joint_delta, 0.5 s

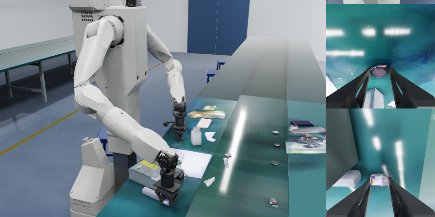R joints -18 -55 39 61 19 -10 61, 491 -575 12, -1 0 -100, 96 -28 -1, 42. L joints 30 38 -81 -98 -61 -22 69, 355 71 12, 1 1 -100, 0 100 1, 48. Torso joints -192. Base. Camera 865 -1683 875, -31 89 -34, 94 33 0

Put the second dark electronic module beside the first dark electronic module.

R500499499503499500493458 L500499499500500501495501 B500500500
